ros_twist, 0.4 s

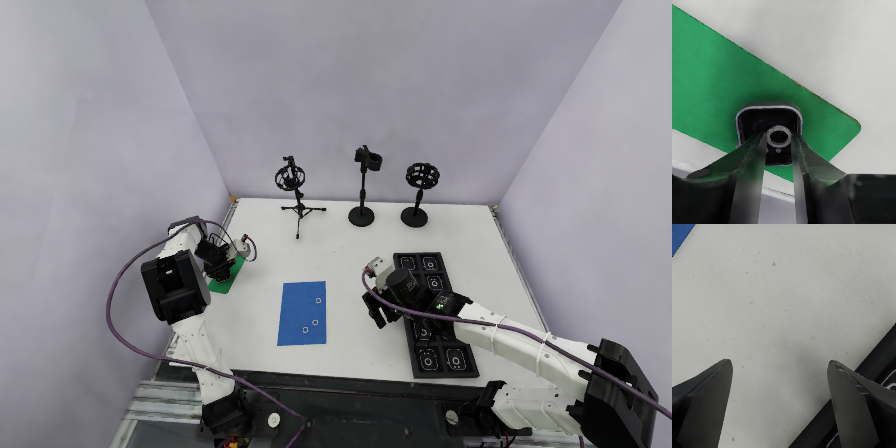R 249 -61 119, 54 44 -72, 63 -77 0, 63. L 411 454 26, 9 -29 -95, -93 -37 2, 16. Camera -77 43 832, 66 2 -75, 0 -100 -3

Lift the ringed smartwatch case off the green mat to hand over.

right_twist: {linear: {x: 0.000, y: 0.000, z: 0.000}, angular: {x: 0.00, y: 0.00, z: 0.00}}
right_gripper: {position: 0.064}
left_twist: {linear: {x: 0.002, y: 0.000, z: 0.000}, angular: {x: 0.00, y: -0.01, z: -0.01}}
left_gripper: {position: 0.031}
